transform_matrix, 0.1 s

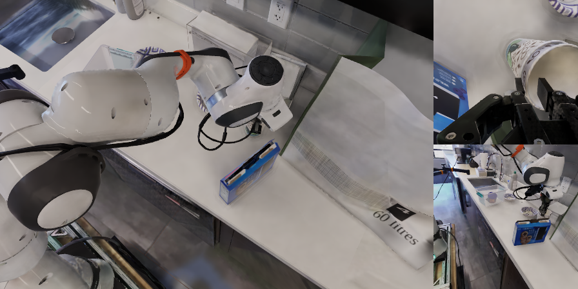R 664 -78 143, 25 11 -96, 82 50 27, 24. Camera 201 -308 949, 35 29 -89, 66 -75 1
matrix: -0.509 0.823 0.253 0.664 0.860 0.498 0.108 -0.078 -0.037 0.273 -0.961 0.143; gripper: 0.024

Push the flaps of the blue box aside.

matrix: -0.509 0.823 0.252 0.663 0.860 0.499 0.109 -0.078 -0.036 0.272 -0.962 0.143
